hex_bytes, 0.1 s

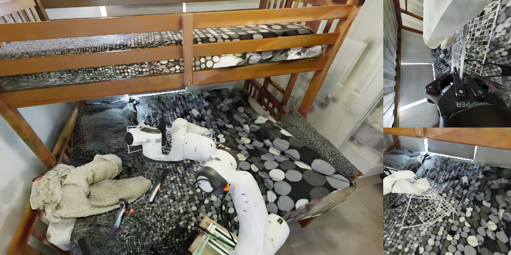R -194 814 896, 38 54 75, -6 82 -56, 8. Camera 1192, -1 66 75, 100 2 0

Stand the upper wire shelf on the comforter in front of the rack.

7F280A7EF7FE81580DFFF
